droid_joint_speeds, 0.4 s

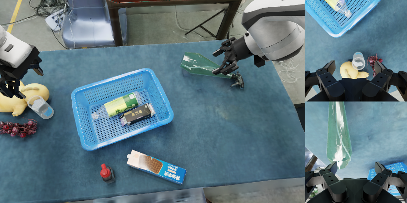R joints -39 28 26 -113 33 134 20, 620 -315 145, 18 54 -82, -96 27 -3, 83. L joints 5 1 4 -127 0 128 80, 520 336 237, 0 0 -100, -90 43 0, 85. Camera 144 -11 766, 46 -5 -88, -10 -99 1

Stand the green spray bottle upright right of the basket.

[-0.10, 0.24, -0.06, 0.25, 0.04, -0.12, -0.05, 0.02, 0.00, 0.00, 0.00, 0.00, 0.00, 0.00, 0.00, 0.00]
